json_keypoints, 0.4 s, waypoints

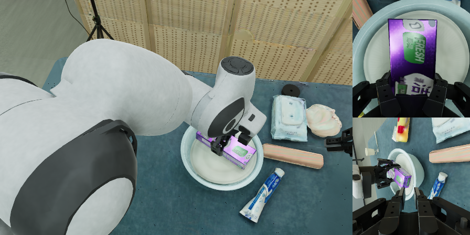R 446 -318 238, 14 75 -65, -12 -63 -76, 17. L 483 -64 104, -5 -8 -100, -86 51 0, 58. Camera 90 34 847, 53 7 -84, 13 -99 0
{"right": {"points": [429.4, -408.3, 315.2, 448.4, -306.5, 251.8, 443.9, -329.8, 223.7]}, "left": {"points": [488.8, -55.3, 223.8, 449.5, -44.6, 104.4, 516.8, -84.3, 104.3]}}

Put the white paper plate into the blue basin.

{"right": {"points": [429.6, -408.4, 315.1, 448.5, -306.5, 252.0, 444.1, -330.1, 223.5]}, "left": {"points": [492.0, -57.9, 219.6, 470.1, -58.0, 100.1, 503.0, -77.3, 100.1]}}
